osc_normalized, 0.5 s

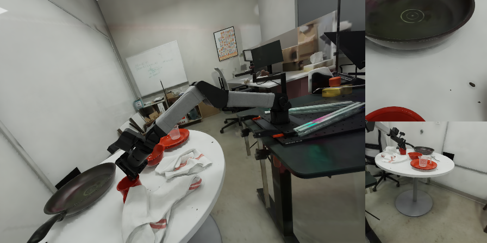R 657 162 72, 82 -20 -53, -23 -97 2, 35. Camera 280 567 391, 22 -93 -30, -94 -12 -30

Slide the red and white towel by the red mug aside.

[-0.001, -0.003, 0.084, 0.000, 0.000, 0.000, 0.06]
